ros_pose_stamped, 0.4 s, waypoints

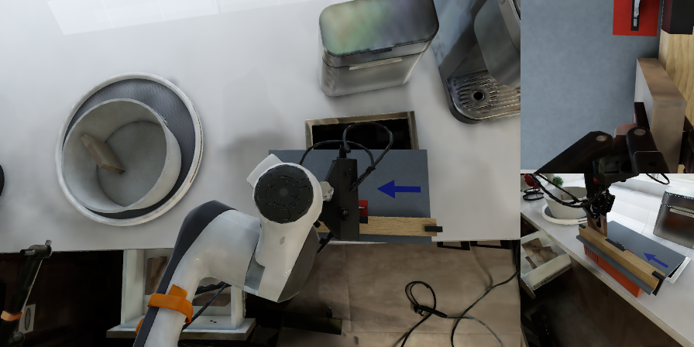R 510 -145 163, 3 -2 -100, -100 -6 -3, 17. Camera 456 -173 881, 17 17 -97, 9 -98 -16
pose: {position: {x: 0.5098, y: -0.1447, z: 0.1627}, orientation: {x: -0.727, y: 0.686, z: -0.018, w: 0.001}}
gripper: {position: 0.0172}

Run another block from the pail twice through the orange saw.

pose: {position: {x: 0.5126, y: -0.1478, z: 0.1642}, orientation: {x: -0.724, y: 0.690, z: -0.020, w: -0.007}}
gripper: {position: 0.0001}
